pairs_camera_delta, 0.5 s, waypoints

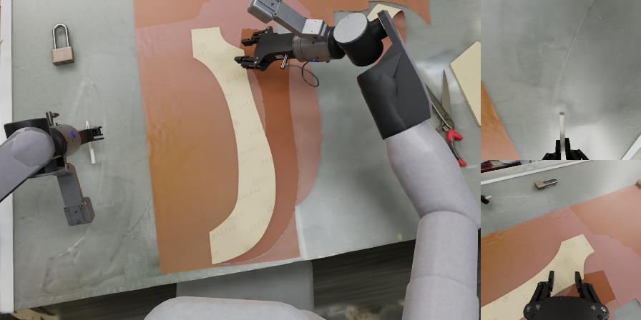R 10 -230 850, -73 -10 68, 35 -90 24, 35. L -322 -57 857, -7 -16 98, -98 17 -4, 7. Camera 851, -1 -27 -96

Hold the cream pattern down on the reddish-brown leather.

R: position x=+0 y=+0 z=+0 rotation rx=+0.0 ry=+0.0 rz=+0.1 grip=-1 | L: position x=-2 y=+9 z=+27 rotation rx=-0.1 ry=+0.0 rz=+0.4 grip=+13
